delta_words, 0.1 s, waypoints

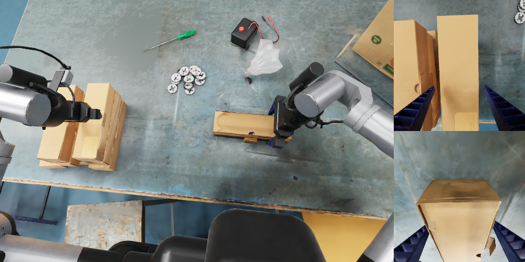R 165 844 288, -21 98 3, -13 0 -99, 103. L -404 690 296, 2 94 34, 100 0 -6, 85. Camera 870, -9 94 32, 100 10 0

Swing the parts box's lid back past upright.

R right 1 tipaway 0 open 1 L right 0 cw 1 open 1
